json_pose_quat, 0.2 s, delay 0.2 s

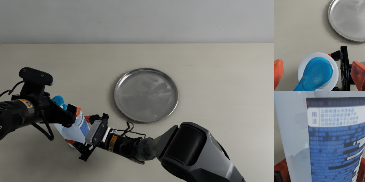R 262 193 75, 35 93 -11, 94 -35 0, 80. L 268 201 234, 57 -20 -79, -33 -94 0, 99. Camera -1 -12 727, 54 1 -84, 2 -100 0
{"right": {"position": [0.262, 0.193, 0.075], "rotation": [0.381, -0.614, -0.423, -0.548], "gripper": 0.080}, "left": {"position": [0.268, 0.201, 0.234], "rotation": [0.052, 0.933, -0.161, 0.317], "gripper": 0.099}}

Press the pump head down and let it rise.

{"right": {"gripper": 0.039}, "left": {"position": [0.273, 0.200, 0.220], "rotation": [0.022, 0.976, -0.158, 0.151]}}
